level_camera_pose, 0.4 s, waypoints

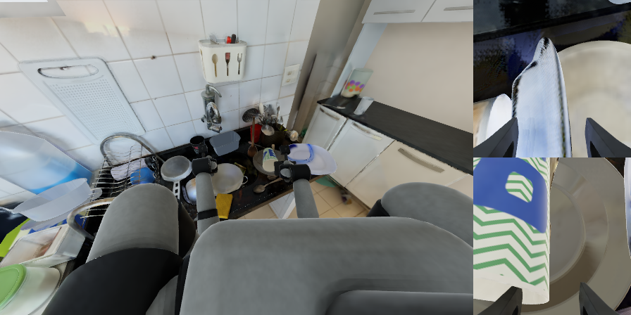R 211 555 464, -2 70 71, 100 0 3, 38. L -176 546 460, -14 77 63, 98 1 21, 45. Base. Camera 609, -3 72 70, 100 4 0
R553639366498570571600500503038 L456637365486577563598501521045 B500500500

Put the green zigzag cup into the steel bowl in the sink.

R553639369498570572600500503000 L456637365486577563598501521046
